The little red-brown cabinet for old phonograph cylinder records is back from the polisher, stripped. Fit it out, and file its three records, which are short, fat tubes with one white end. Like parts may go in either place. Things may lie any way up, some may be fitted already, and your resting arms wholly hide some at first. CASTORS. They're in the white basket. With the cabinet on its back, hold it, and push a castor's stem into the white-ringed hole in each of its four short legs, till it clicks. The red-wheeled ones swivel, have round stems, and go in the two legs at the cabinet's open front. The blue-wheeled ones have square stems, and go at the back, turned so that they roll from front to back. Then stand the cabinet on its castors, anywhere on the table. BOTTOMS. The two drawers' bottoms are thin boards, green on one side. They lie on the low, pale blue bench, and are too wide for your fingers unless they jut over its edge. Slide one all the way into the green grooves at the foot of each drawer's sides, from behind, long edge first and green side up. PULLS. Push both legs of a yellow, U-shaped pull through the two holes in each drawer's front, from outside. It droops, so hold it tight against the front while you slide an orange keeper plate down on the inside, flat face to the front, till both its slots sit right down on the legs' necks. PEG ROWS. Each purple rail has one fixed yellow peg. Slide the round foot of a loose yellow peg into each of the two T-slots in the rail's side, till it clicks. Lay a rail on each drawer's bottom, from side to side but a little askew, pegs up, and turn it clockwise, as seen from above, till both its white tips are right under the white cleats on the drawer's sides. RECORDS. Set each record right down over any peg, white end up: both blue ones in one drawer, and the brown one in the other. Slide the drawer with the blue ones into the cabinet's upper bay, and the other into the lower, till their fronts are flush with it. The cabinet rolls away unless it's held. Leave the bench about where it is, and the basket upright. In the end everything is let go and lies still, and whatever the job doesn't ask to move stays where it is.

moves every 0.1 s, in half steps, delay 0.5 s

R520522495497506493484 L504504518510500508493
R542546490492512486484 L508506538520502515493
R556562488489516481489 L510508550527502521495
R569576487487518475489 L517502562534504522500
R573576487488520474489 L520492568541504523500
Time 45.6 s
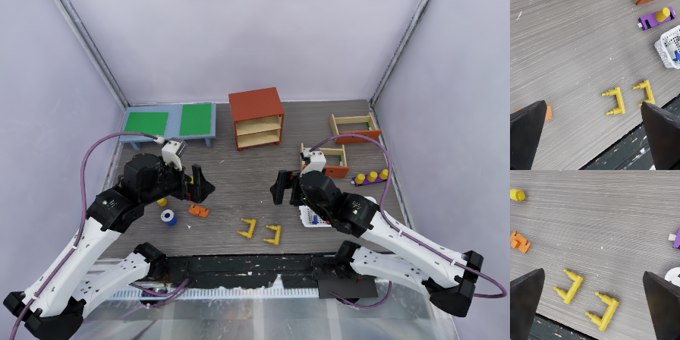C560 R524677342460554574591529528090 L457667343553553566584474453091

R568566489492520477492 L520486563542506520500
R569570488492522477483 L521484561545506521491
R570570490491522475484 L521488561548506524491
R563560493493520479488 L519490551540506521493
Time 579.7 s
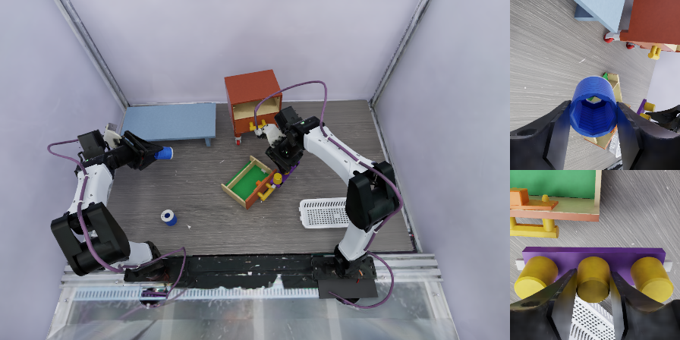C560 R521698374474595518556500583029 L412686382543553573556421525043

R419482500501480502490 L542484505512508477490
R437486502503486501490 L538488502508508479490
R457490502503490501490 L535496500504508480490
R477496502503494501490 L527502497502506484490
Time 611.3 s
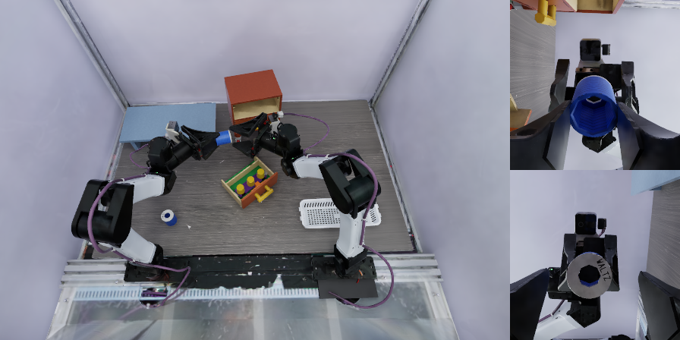C560 R482682392413501548503600503081 L462679390570508571509400503043

L509498500
L516498502
L517498503
L521498504
L525496506
L525494506
L526492508
L525488513
L525484513
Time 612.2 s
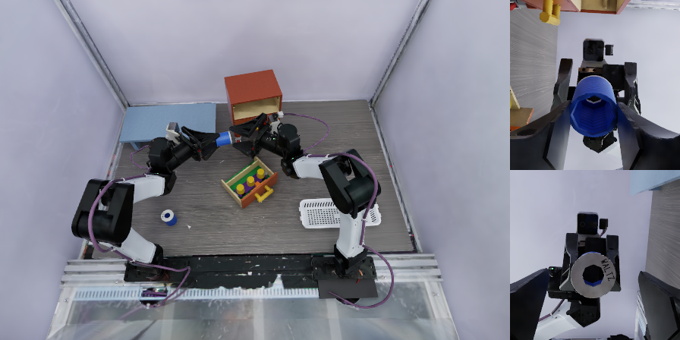C560 R482682392413502548504600503081 L462681390570510571509401505043

L521482512506498499490
L515476513508498499490
L512474512508498499490
L512474512508498499490
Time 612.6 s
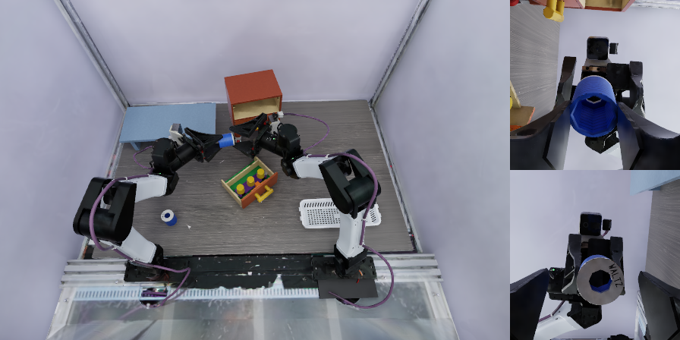C560 R482682392413502548504600503081 L465682390570511570509401507043

L512474512508500499490
L511476510508500499490
L506484508
L502492504
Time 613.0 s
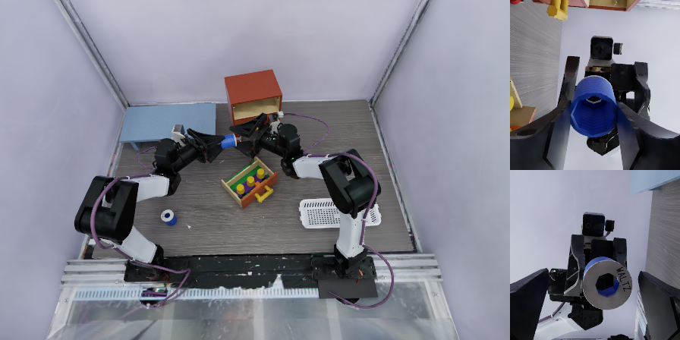C560 R482682392413502548504600503081 L466683390570512570509401508043

L500496500
L500494500
L500494500
L502494499
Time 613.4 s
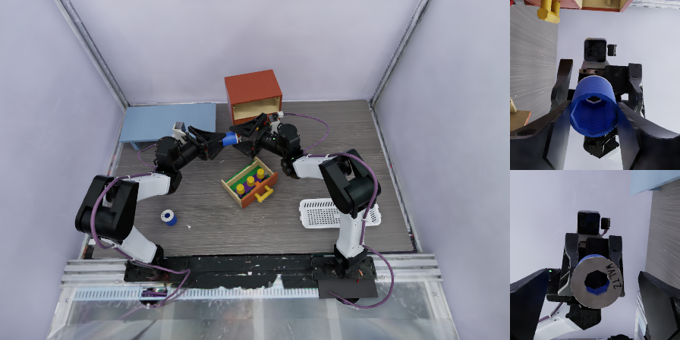C560 R482682392413502548504600503081 L468681391570510571509401505043

L500496500
hold
hold
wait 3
R500498500500500500460
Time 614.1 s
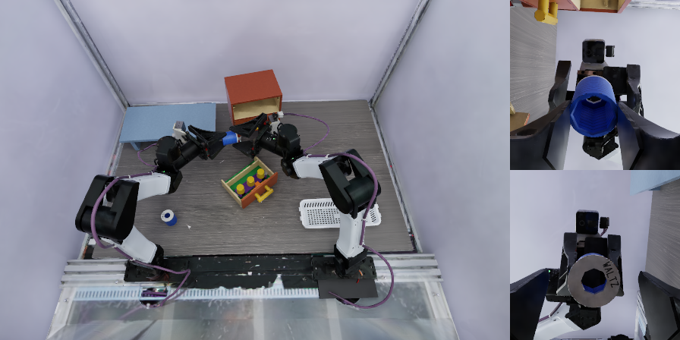C560 R482682392413502548504600503081 L468680391570509571509400505043

R500498500500500500460
R500498500500500500460
R500500500500500500460
R500500500500500500460
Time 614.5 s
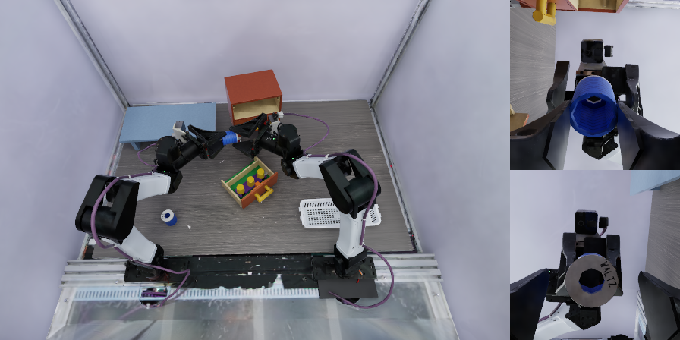C560 R482682392413502548504600503081 L468680391570509571509400504043

R500498500500500500460
R500498500500500500460
L500500500500500500525
L500500500500500500525
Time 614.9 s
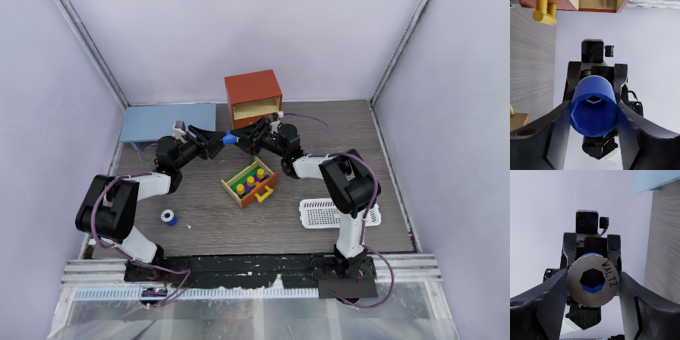C560 R482682392413501549504600504043 L468680391570509571509400504043

L500500500500500500524
hold
hold
hold
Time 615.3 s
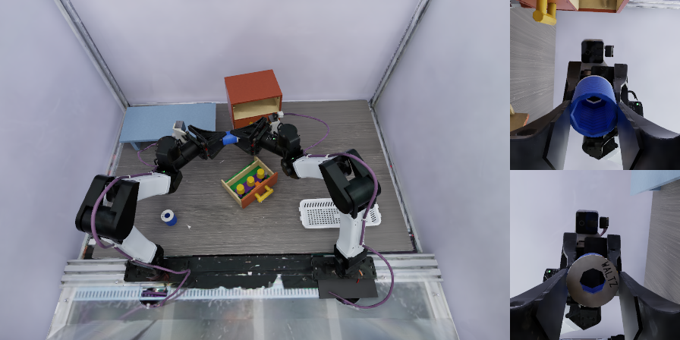C560 R482682392413501549504600504043 L468680391570509571509400504043

hold
L478502490
L457504482498504501500
L439512473495504504500
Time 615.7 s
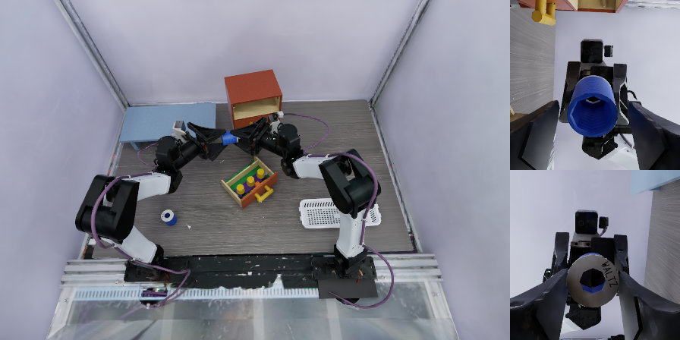C560 R482682392413502549504600503043 L468680391570509571509400504067

L424522464493504508500
R499500498 L432542441481504522500
R498500496500498500490 L444560424471506533500
L467560432472506530500
R517506503500498496490 L470572424468506536500
R536512508501498493490 L465592417462506541500
R533512505501498493490 L467588427463504534500
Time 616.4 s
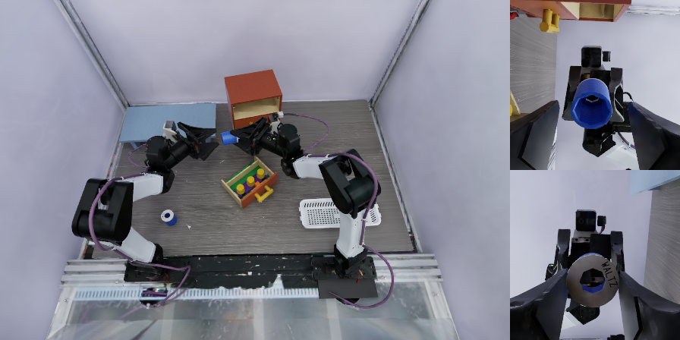C560 R482682392413502549504600503043 L458680391568509573509401504067

R538520501507498477490 L462576421463502539500
R533526490512498464490 L458570418463502543500
R529536478513494450490 L449568411459500549500
R527548472510494445490 L442556410460498553500
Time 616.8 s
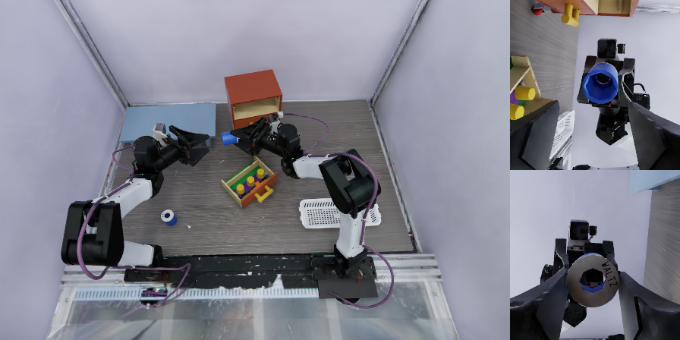C560 R483683392412502548504600503043 L453681385566523572523403510067

R524552471510494440490 L442556406459498554500
R524552476511494438490 L440562402457498555500
R525540482516496438490 L438562403457498555500
R526522488521498440490 L439556405459498556500
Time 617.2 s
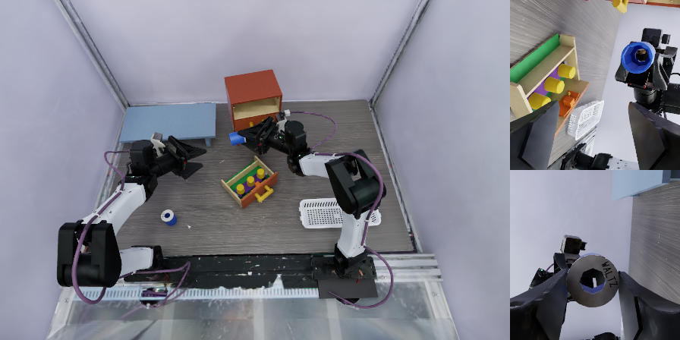C560 R489685394414511550515599505043 L448689375560544567540411523067

R524514489523498444490 L438548407462498557505
R521512488523496444490 L439544409466500555505
R522514490523498444490 L443540412467500552505
R523514492523498444490 L443540414467500552500
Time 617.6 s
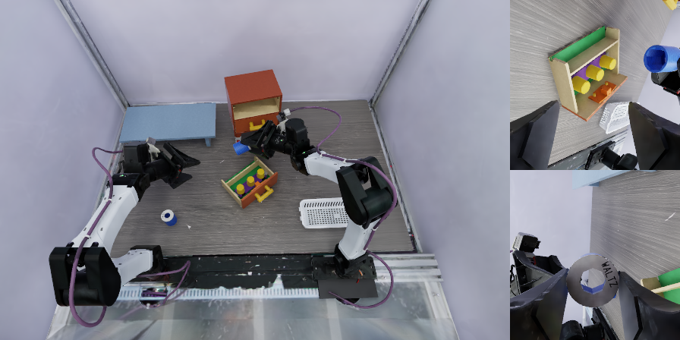C560 R493690389417530547540591511043 L441692366546565561559427534067

R523512492524498445490 L446538415467498552500
R524508494524498445490 L446534415467498552500
R525504497524500445490 L446532419469498547500
R525502497524500445490 L447528423471498544500
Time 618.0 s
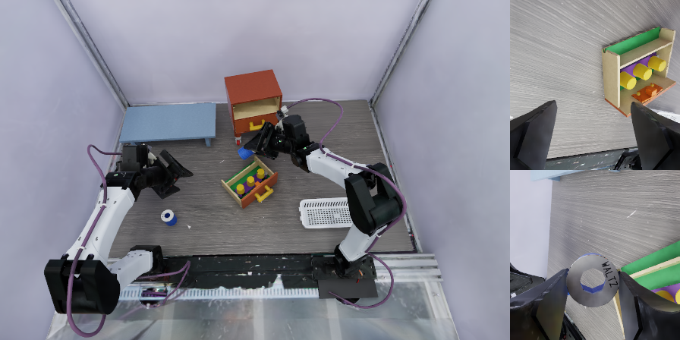C560 R497691387426546549561577520043 L433696358526581552573448544072

R528500498524502445490 L451526430474498540500
R528500498524502447490 L457524434475498538500
R528500498524502447490 L461522439477498532500
R529498500526502446490 L462522440477496528500
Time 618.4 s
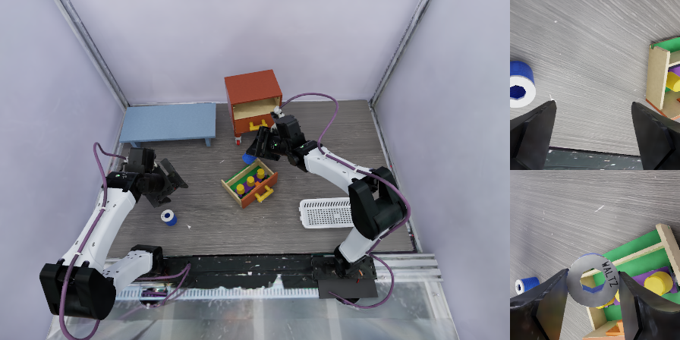C560 R499693385438558553577557528043 L428699349507590542582471549073

R524492500527502448490 L466520445478496525500
R519488503526504451490 L470520448479496522500
R514496502524502456490 L477520453481496517500
R510504502522502461490 L478520457484496514500
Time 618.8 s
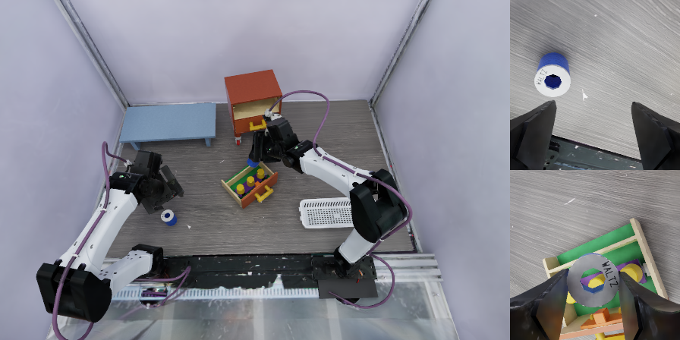C560 R501694383452567557588533534043 L424702344492593535586488550073

R509508505516504473490 L482518460484496509500
R510518507511504480490 L484518461484498509500
R508528507505506487490 L484518461484498507500
R507534506502504490490 L485518463484498507500
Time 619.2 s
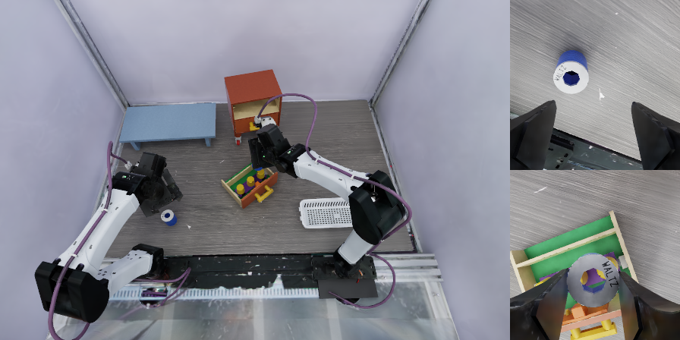C560 R503695380467570563592509538043 L422702341484593532586498551073

R503540503501504493490 L487518466485498507500
R499542503501504493490 L490516474489498505500
R497540503500504496490 L494510483493498503500
R496540506 L499504492
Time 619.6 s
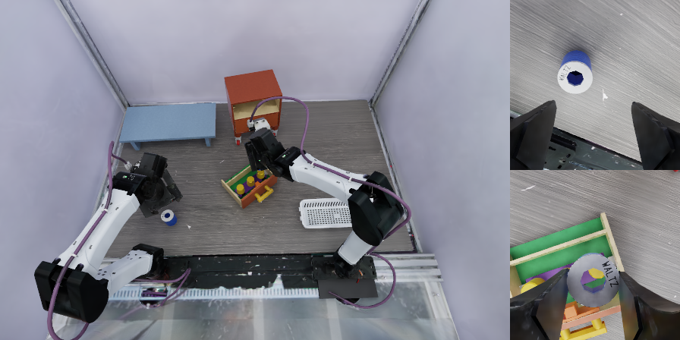C560 R503694380474569568592496540043 L421702340482593531586499551073

R497534503
R497530503
R497524503
R495522504
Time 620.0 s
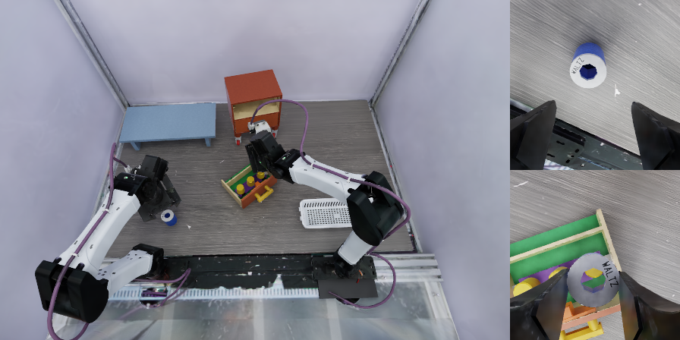C560 R504697380475569568592495539043 L419704336479594525585505552073

R497522503
R497524503499502494490
R499522503
R501514502
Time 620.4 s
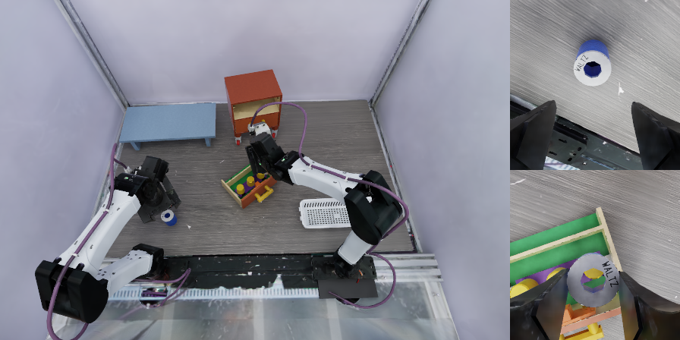C560 R504699380475569568592495539043 L419705336478595524585506552073

hold
R501496502
R500496500
hold
